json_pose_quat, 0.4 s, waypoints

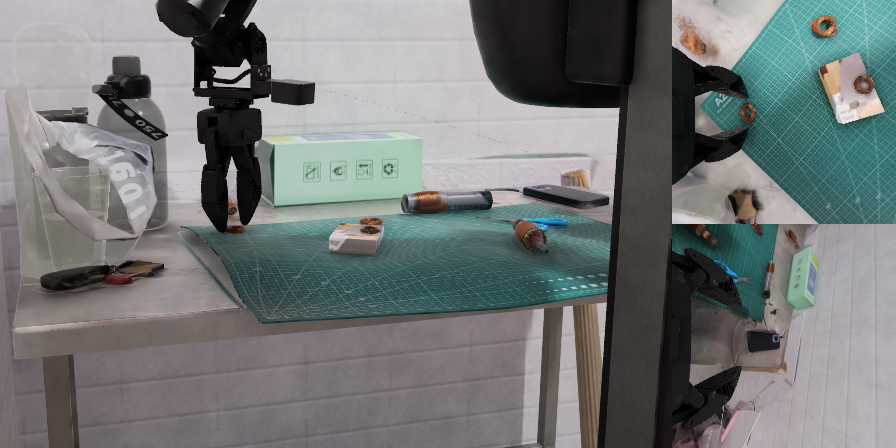R 369 -343 179, 78 20 -59, 24 -97 0, 92. L 405 316 22, 0 -1 -100, -69 72 -1, 50. Camera -821 527 292, 94 -28 -22, -28 -96 0
{"right": {"position": [0.369, -0.343, 0.179], "rotation": [0.057, -0.886, -0.107, -0.448], "gripper": 0.092}, "left": {"position": [0.405, 0.316, 0.022], "rotation": [0.001, 0.374, -0.927, 0.006], "gripper": 0.050}}

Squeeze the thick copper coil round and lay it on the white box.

{"left": {"position": [0.406, 0.315, 0.020], "rotation": [0.001, 0.372, -0.928, 0.006], "gripper": 0.051}}
